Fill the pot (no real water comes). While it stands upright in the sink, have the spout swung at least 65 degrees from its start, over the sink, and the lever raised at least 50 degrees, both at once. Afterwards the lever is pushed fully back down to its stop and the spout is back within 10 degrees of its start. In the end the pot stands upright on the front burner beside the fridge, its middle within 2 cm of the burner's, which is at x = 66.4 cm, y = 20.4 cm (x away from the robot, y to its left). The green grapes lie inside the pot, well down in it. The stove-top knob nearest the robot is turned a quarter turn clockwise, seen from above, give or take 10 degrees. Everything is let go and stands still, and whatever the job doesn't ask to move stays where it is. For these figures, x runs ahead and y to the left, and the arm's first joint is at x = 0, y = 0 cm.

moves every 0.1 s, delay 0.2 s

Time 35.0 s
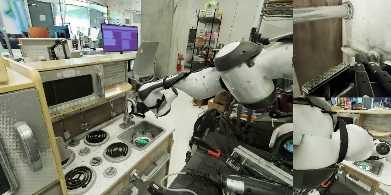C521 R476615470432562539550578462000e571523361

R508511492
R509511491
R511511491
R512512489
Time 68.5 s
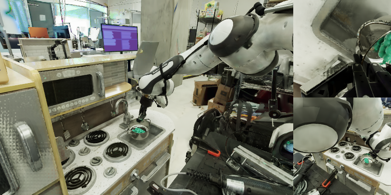C521 R490619454470595501503502400006e567504364

R510474450498513496494
R507483448498514496495
R505487448498516496495
R504489453499515496495
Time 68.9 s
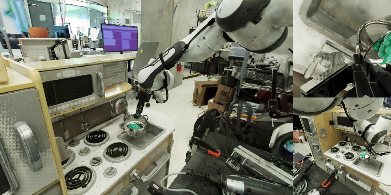C521 R486608446469595502495501400006e568487365

R500489452500516496495
R499488452500517496495
R501487457500516497495
R500486456500517497495
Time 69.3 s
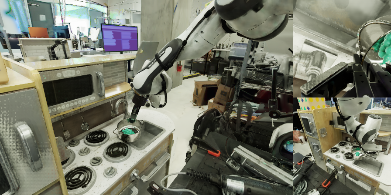C521 R480608432471595504482499402006e564479362

R500486456500518497495
R502486460501517497495
R501486458501517497495
R500486457501518498495
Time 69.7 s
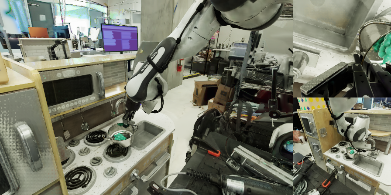C521 R474608422472596507471498404006e557474358

R502486461500517498495
R501486460500517498495
R501485460500518498495
R503486464501517499495
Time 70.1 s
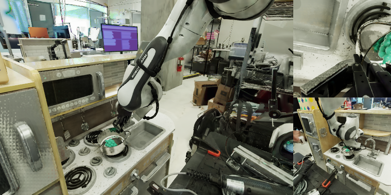C521 R467608410474596511459499409005e548470351

R501486462501517499495
R500486461500518499495
R503486465500517499495
R501486464500518499495
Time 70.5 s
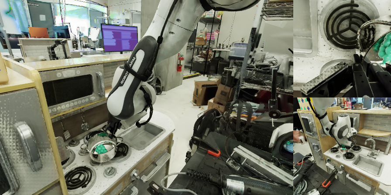C521 R459608398476596514447499415005e538467341

R501486464501519499495
R503486467501518499495
R502487467501518500495
R504487471500517500495
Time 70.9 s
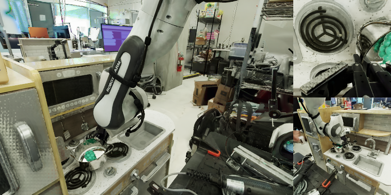C521 R452608386479596517436500423005e530466330

R506487476500516500495
R509488481500515500495
R515489491500512499495
R517491494500511499495
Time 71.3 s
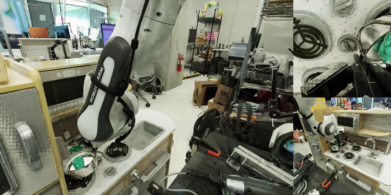C521 R446607376480596519428500430005e524465320

R518492496500510499495
R518493496499510499495
R517494495499510499495
R516495495499510498495
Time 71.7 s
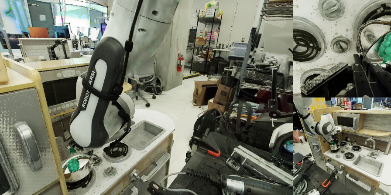C521 R444607372481596521425500434005e522465315

R517496496499509498495
R517497497499509498495
R517497499499509498495
R518497501499508498495
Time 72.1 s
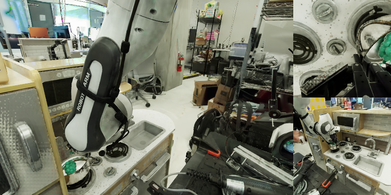C521 R442607369481596522423499437005e521465312

R517497501499507498495
R517497502499506498495
R517497502499506499495
R517497502499506499495
